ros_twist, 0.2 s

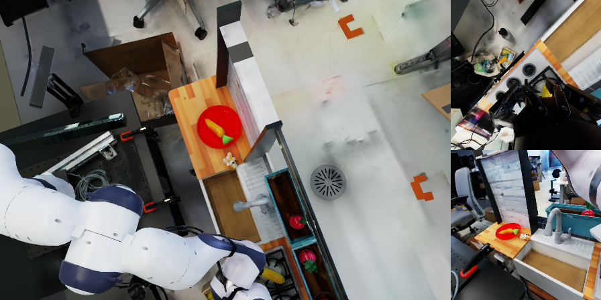R 534 -476 194, 3 -2 -100, 67 74 0, 51. Camera 534 -187 1388, 5 16 -99, 95 -31 0

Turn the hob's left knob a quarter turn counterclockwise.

twist: {linear: {x: -0.060, y: -0.004, z: -0.057}, angular: {x: 0.07, y: 0.08, z: -0.04}}
gripper: {position: 0.050}
